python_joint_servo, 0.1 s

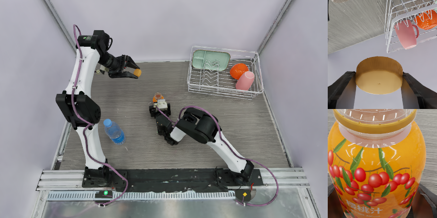R joints 56 141 64 77 48 -1, 394 60 23, 99 14 -2, 14 -99 2, 57. L joints -4 123 132 -85 31 -83, 433 161 252, 18 -53 -83, 94 -16 31, 39. Camera -115 16 852, 50 2 -87, -1 -100 -2
right.servo_j([0.982, 2.466, 1.110, 1.337, 0.846, -0.011])
right.gripper.move(0.057)
left.servo_j([-0.069, 2.144, 2.302, -1.478, 0.537, -1.449])
left.gripper.move(0.039)

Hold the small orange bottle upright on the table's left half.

right.servo_j([1.031, 2.404, 1.141, 1.239, 0.958, -0.006])
right.gripper.move(0.043)
left.servo_j([-0.154, 2.042, 2.102, -1.415, 0.359, -1.585])
left.gripper.move(0.028)
